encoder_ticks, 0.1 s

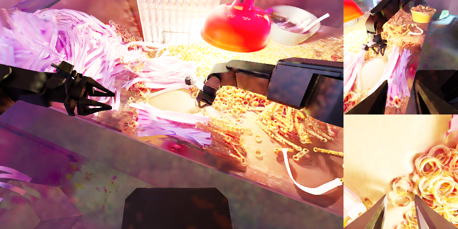R joints -58 20 91 -53 -63 26 55, 607 -113 14, -1 14 -99, 90 -43 -7, 41. L joints 32 -55 -42 85 43 -71 0, 471 202 226, 0 -94 -34, -100 0 -1, 41. Torso joints 69. Base. Camera 219 27 578, 50 0 -86, -1 -100 0
1383,2275,3081,1449,1334,2345,2676,41,2417,1423,1575,3014,2535,1239,2045,41,69,0,0,2048

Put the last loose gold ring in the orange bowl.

1383,2275,3081,1449,1334,2345,2676,40,2417,1423,1575,3014,2535,1239,2045,42,69,0,0,2048
